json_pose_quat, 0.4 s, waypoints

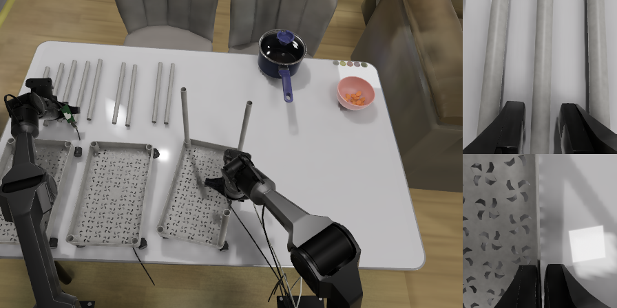R 343 -58 58, 12 -2 -99, -15 -99 0, 2. L 600 492 17, 55 6 -83, 8 -100 -2, 22. Camera -3 -2 919, 48 -4 -88, 5 -100 8
{"right": {"position": [0.343, -0.058, 0.058], "rotation": [0.004, 0.995, -0.073, 0.060], "gripper": 0.002}, "left": {"position": [0.600, 0.492, 0.017], "rotation": [0.019, -0.957, -0.036, -0.288], "gripper": 0.022}}

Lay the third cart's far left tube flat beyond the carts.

{"right": {"position": [0.340, -0.061, 0.055], "rotation": [0.010, 0.996, -0.071, 0.050], "gripper": 0.000}, "left": {"position": [0.595, 0.489, 0.023], "rotation": [0.012, -0.958, -0.037, -0.285], "gripper": 0.021}}
